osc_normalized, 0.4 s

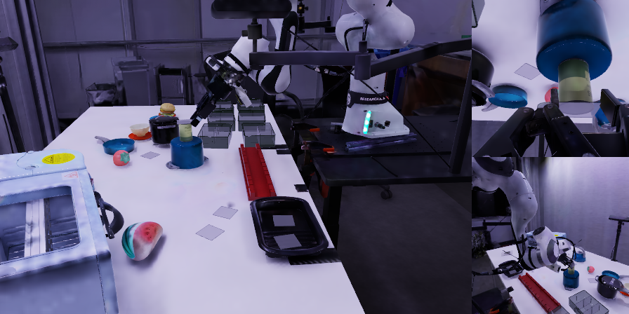R 579 59 148, 62 6 -78, -9 100 0, 49. Camera 500 1313 534, -4 -92 -38, -100 5 0

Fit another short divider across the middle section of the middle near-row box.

[-0.091, -0.166, 0.171, -0.011, 0.170, -0.004, 0.20]
